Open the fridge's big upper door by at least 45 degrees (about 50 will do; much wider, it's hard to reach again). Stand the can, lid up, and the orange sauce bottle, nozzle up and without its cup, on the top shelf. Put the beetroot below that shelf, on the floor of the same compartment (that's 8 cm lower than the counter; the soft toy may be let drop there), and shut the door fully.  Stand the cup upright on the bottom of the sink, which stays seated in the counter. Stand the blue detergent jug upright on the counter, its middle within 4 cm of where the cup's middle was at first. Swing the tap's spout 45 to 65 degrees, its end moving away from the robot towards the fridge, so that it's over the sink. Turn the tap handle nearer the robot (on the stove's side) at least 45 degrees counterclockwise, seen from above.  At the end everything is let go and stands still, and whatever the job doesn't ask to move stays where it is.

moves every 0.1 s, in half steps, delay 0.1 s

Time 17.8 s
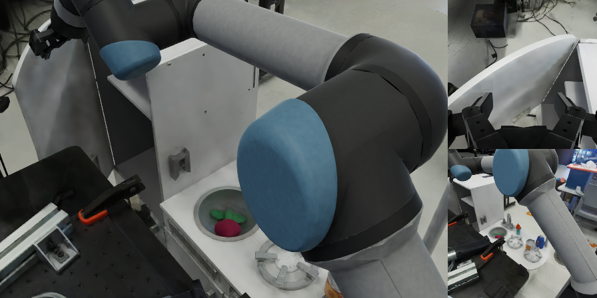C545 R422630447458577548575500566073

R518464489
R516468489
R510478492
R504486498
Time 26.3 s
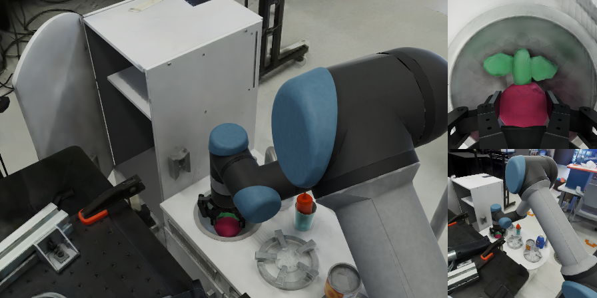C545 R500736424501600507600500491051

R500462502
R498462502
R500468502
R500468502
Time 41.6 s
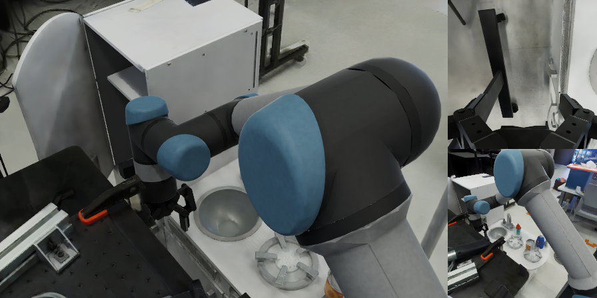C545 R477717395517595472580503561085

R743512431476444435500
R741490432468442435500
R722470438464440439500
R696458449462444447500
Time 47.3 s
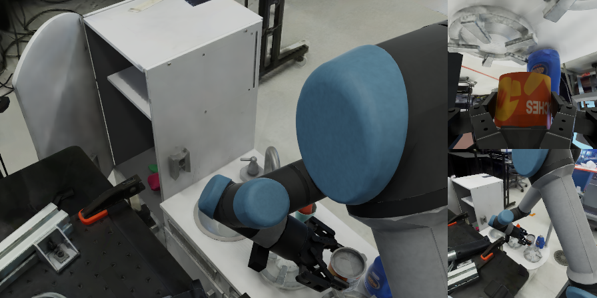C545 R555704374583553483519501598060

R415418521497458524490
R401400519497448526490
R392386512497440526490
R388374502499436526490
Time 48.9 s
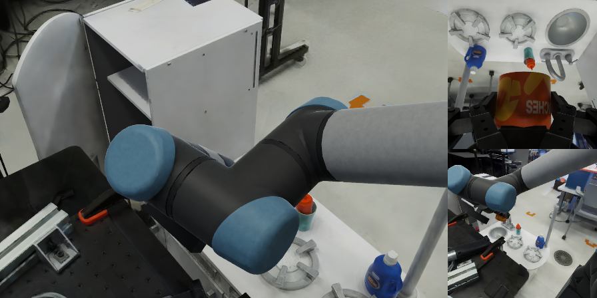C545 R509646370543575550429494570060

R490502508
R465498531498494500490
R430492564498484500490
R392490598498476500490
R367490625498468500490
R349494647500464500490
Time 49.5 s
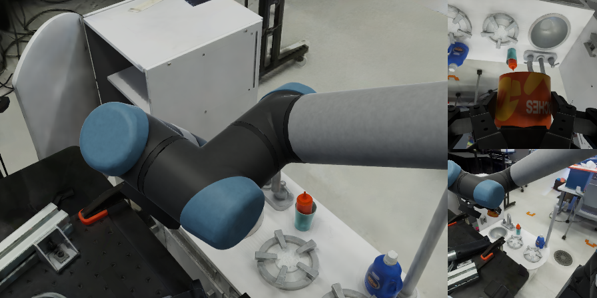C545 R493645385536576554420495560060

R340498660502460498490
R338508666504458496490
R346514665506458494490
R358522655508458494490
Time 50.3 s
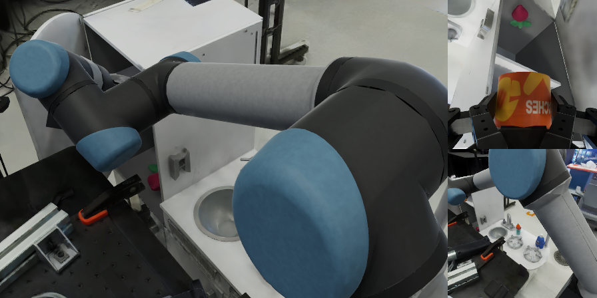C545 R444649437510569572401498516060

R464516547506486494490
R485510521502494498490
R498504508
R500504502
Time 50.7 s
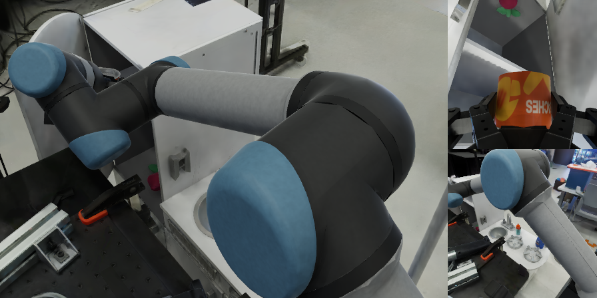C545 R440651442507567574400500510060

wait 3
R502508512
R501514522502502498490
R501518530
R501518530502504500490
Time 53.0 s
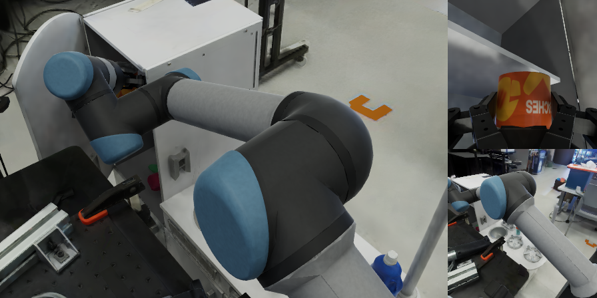C545 R445663466510560579401500512060

R509516532510496498490
R509516530508498498490
R509516530508498498490
R507514528508498500490
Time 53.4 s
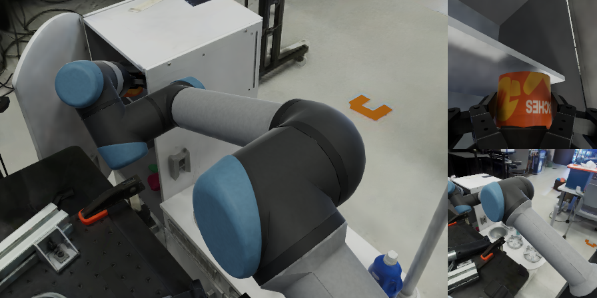C545 R446666471508556582401500510060

R507516530510498498490
R507516530508496498490
R509518530508498498490
R507512518
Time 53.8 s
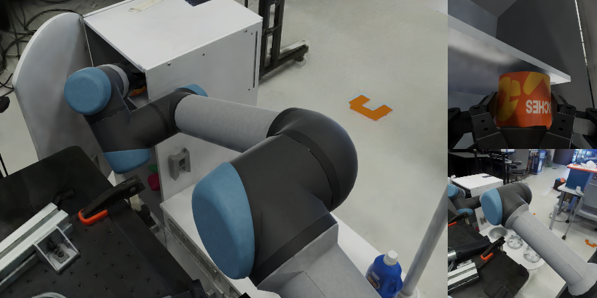C545 R447668476507551586400500508060

R504510512
R502508506
R502506506
R502504502
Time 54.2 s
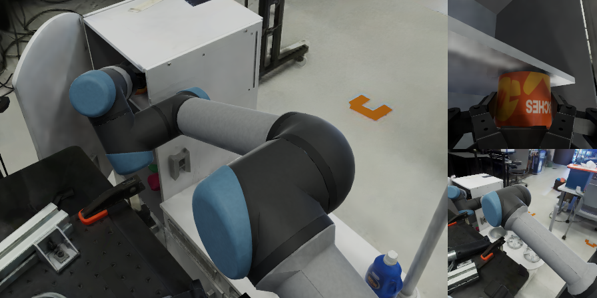C545 R448670478507550586400500508060

R500502502500500500521
R500502502500500500521
R500502500500500500521
R500502500500500500515
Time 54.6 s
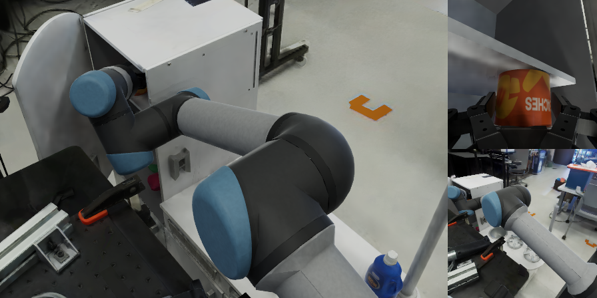C545 R448670478507550586400500508079

hold
hold
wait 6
R498494490496500500500
R495488478494502500500
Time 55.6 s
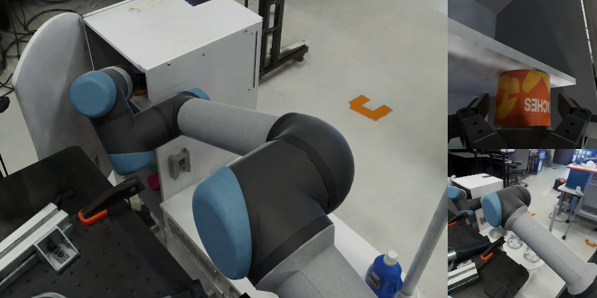C545 R448670478507551586400500508081

R493482470490502502500
R491478470492504502500
R493476472490502502500
R491474470492504502500
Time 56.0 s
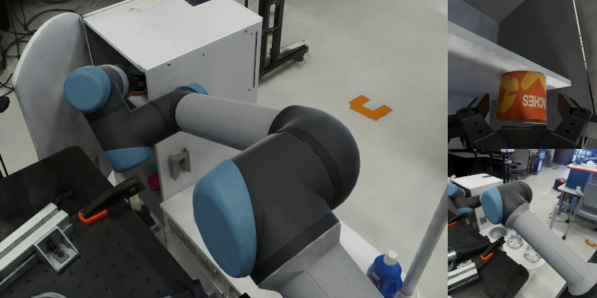C545 R447668472509556583401501510081

R493474470490502502500
R491474470492504502500
R491476472494502502500
R489476472496502502500
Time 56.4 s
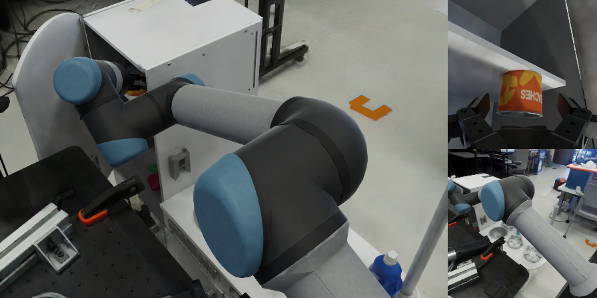C545 R445666468510561579401500512081

R489474470
R489474470496502500500
R489474470
R489474472496502502500
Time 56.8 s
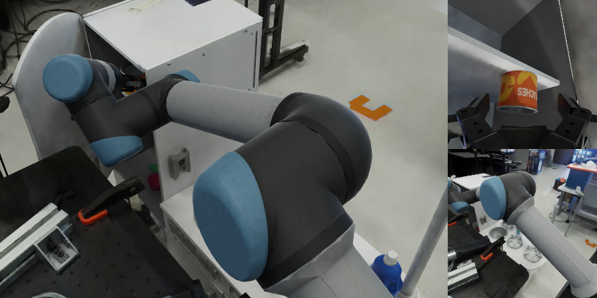C545 R444663462511563577401501513081

R489474470
R489474472496502502500
R491474470
R493472472498500500500
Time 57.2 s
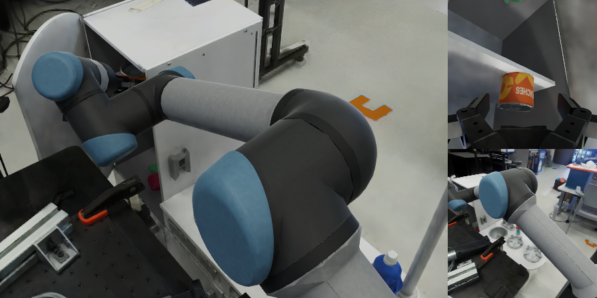C545 R442661458511565576401500514081

R495470470500498500500
R495470470498498502500
R495472470
R495472470498498502500
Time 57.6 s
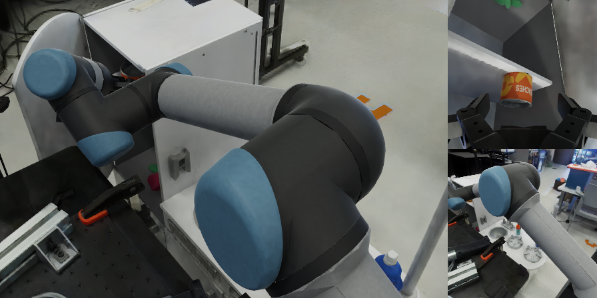C545 R441657453510566575401500513081

R495472470
R495474472
R497470476500498500500
R499464480
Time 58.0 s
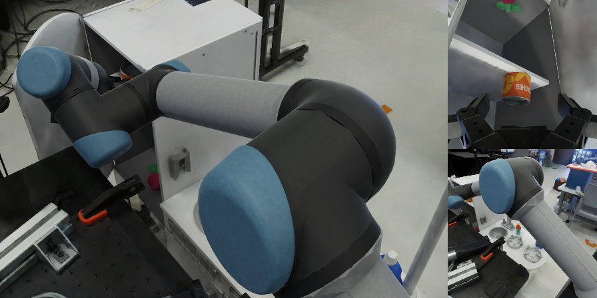C545 R440655448509566575401500512081

R501460482498496500500
R499460482
R499460482
R499460482
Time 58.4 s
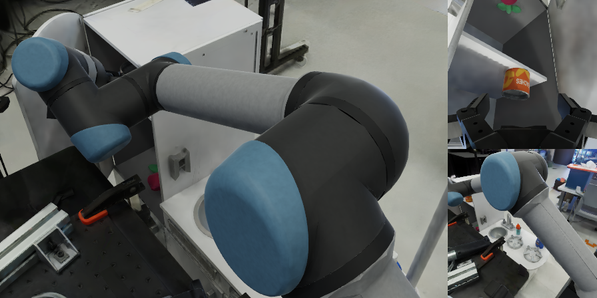C545 R440649445508567574401501510081

R501460482
R501464482500498500500
R500474488
R500484494
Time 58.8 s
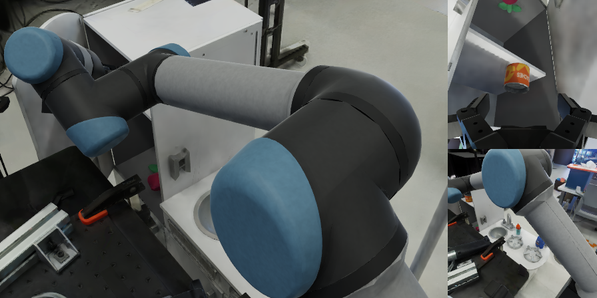C545 R440644443508567574400501510081

R500490498
R500490498
R500490498
R500492498
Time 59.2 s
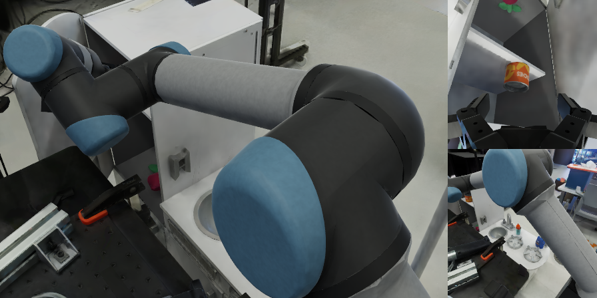C545 R440644443507567574400501510081

R500496498
hold
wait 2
R504502496498500506500
R513508484491504522500
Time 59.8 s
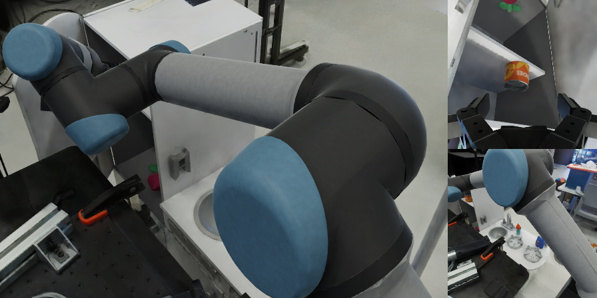C545 R440643442507567574400500509081

R525516467483506539500
R536520447474510557500
R545518430470512565500
R547512414466516567500
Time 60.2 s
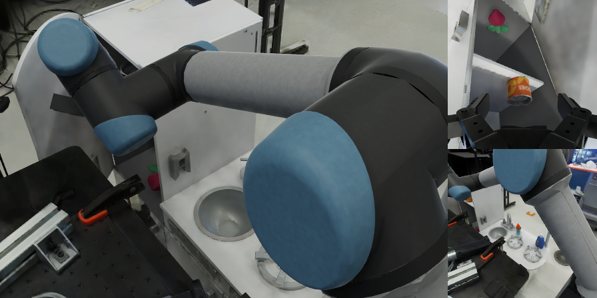C545 R446647433488576564405472516081

R545506408466514561500
R537500415470512551500
R524498443481508533500
R511498476491504516500
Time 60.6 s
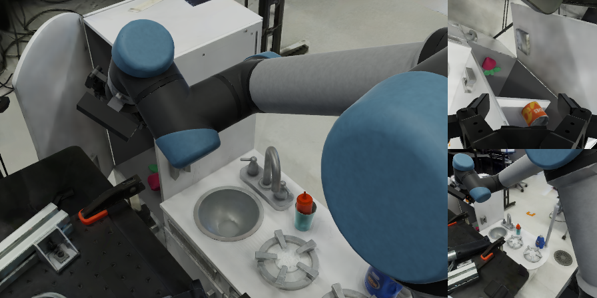C545 R452648418467580551421448531081

R504498496
R502500504
hold
hold
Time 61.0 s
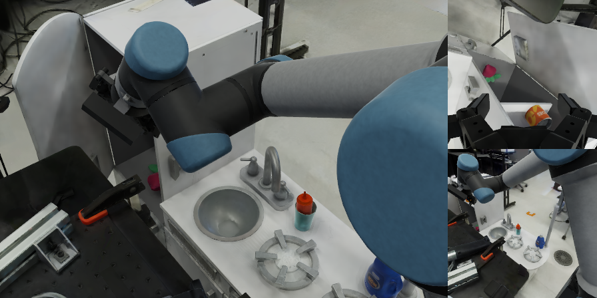C545 R453647417466580550422446532081

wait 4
R510514504500500498500
R539546517504500492500
R585592531511500482500
R633636541515500473500
R673664534515500465500
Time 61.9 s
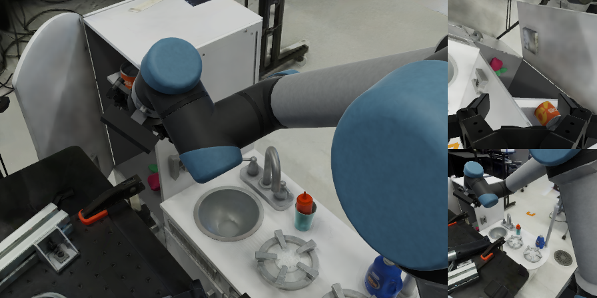C545 R465660422473579555417452529081

R705674519513500458500
R726670496512498454500
R733654472510498452500
R726630450508498452500
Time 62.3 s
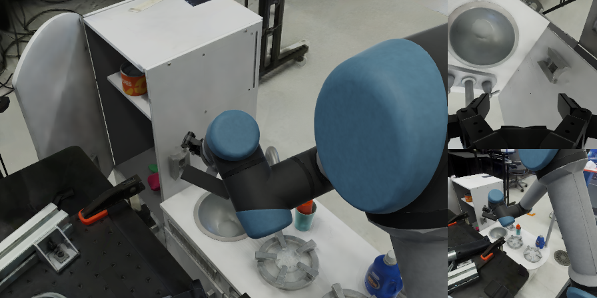C545 R504690423493579561407473525081

R706602435504500456500
R676574432501500462500
R632550439499500470500
R584528457499500480500
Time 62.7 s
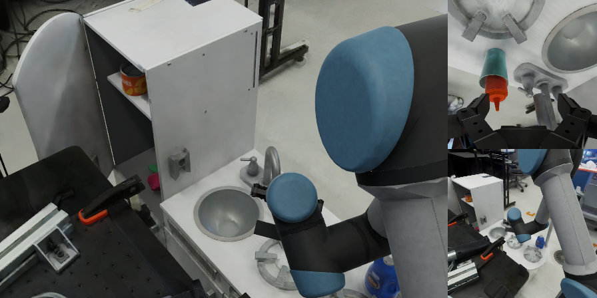C545 R537704412512577563403496524081

R537514479498500490500
R510506494
R502504498
hold
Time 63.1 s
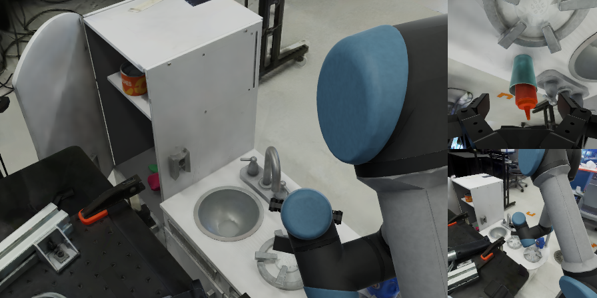C545 R542706409516577562403500524081

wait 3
R502510506500500500487
R502520514500500500487
R503528520500500500488
R503526520
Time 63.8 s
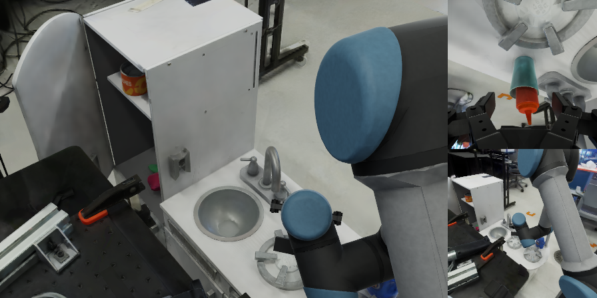C545 R542709411516577562403500524068

R505526520
R503526522
R503524522
R503524522
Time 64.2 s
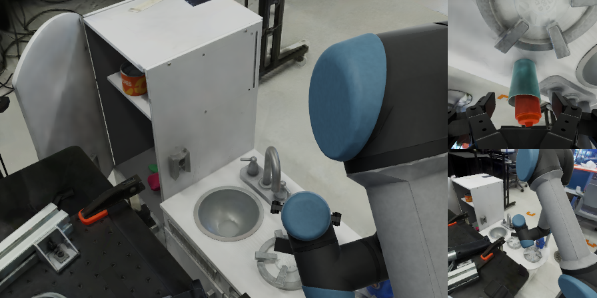C545 R543714414516577562403500524068

R503524520
R503526522
R503526522
R503518516
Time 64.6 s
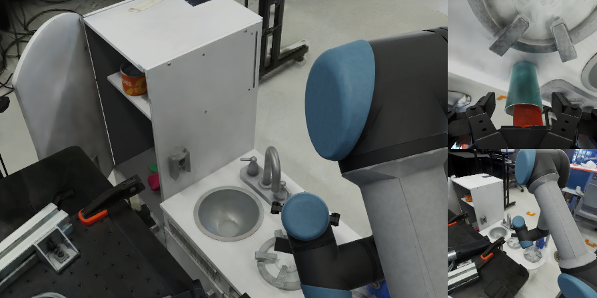C545 R544718418516577562403500524068

R502512512
R502510512
R502508510
R500504506
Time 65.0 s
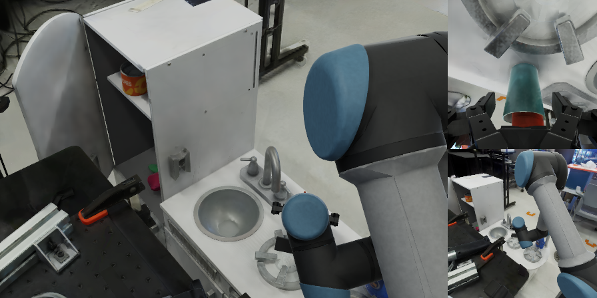C545 R544721419516577562403500524068

R500496502
R498494502
R500492502500500500460
R498490504500500500460
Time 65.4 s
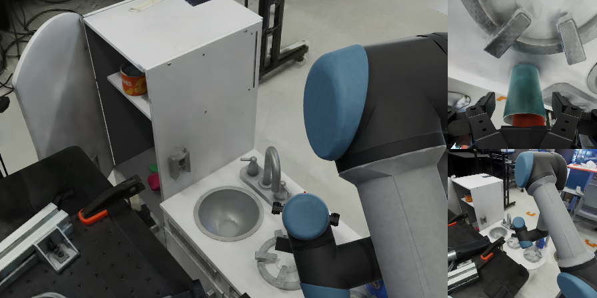C545 R544721419516577562403501524066

R500488504500500500460
R498486502502500502460
R498484502502500502460
R498484502502500502460
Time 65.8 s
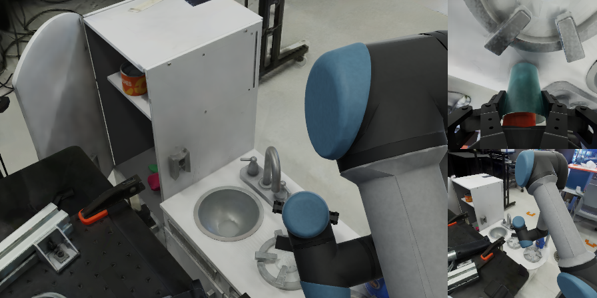C545 R544719419516577562403500524042

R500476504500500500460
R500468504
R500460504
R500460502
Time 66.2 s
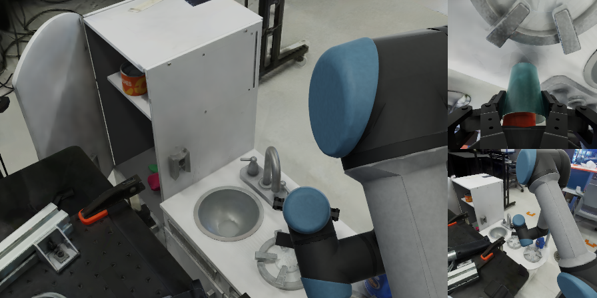C545 R544715420516577562403500524042

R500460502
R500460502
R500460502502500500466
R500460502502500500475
